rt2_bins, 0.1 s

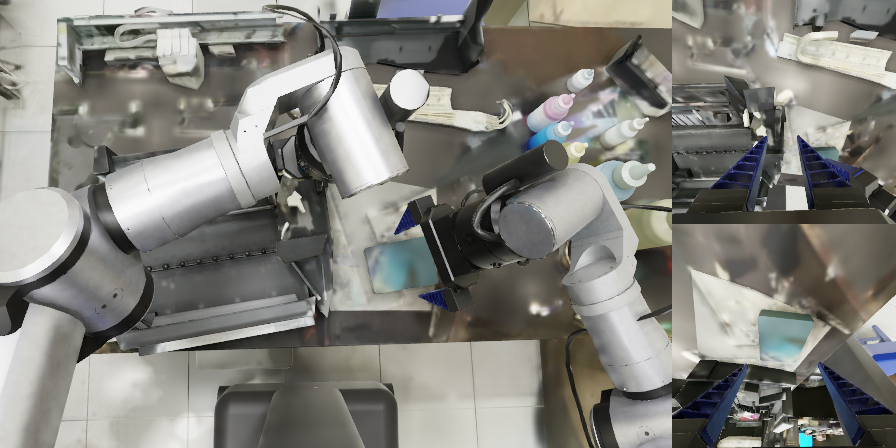R 287 -178 71, -10 30 -95, -94 -34 -1, 103. L 422 -38 148, 18 2 -98, 14 -99 1, 44. Camera 227 0 846, 15 -7 -99, -1 -100 7

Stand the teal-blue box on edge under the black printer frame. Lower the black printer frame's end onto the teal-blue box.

0 128 130 128 130 128 119 0 128 128 128 128 128 128 146
